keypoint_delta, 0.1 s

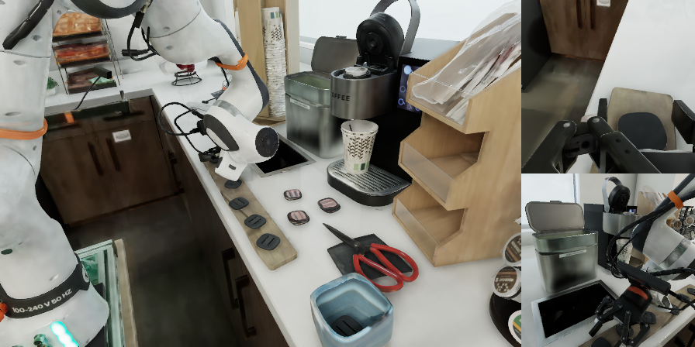R -188 436 934, -52 40 75, 82 0 57, 60. Camera 478, -4 49 87, 100 9 0

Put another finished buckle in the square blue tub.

R507457502482534455507523501
